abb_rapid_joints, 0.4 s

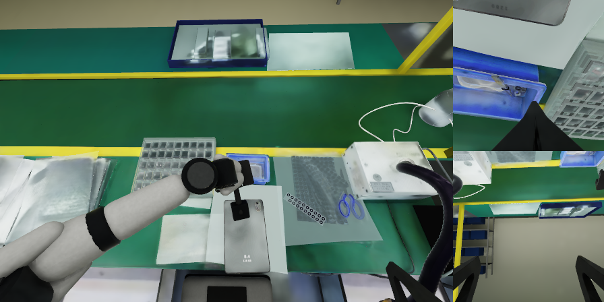R joints 52 71 127 -141 5 -67 -68, 279 -262 380, 79 -3 -61, 5 100 1, 89. L joints -55 18 -64 -85 -53 -18 -74, 502 -20 99, 27 7 -96, -23 97 1, 0. Camera 298 -26 652, 47 3 -88, 1 -100 -3
T_ROB_R: MoveAbsJ [51.9,70.7,126.8,-141.4,4.9,-66.6,-68.5], vmax, fine, tool0;
T_ROB_R: g_MoveTo 89.3;
T_ROB_L: MoveAbsJ [-54.7,18.4,-64.3,-84.7,-52.8,-17.9,-74.4], vmax, fine, tool0;
T_ROB_L: g_MoveTo 0.0;

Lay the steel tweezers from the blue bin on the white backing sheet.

T_ROB_L: MoveAbsJ [-55.2,16.9,-63.6,-82.5,-53.1,-19.3,-74.3], vmax, fine, tool0;
T_ROB_L: g_MoveTo 28.0;
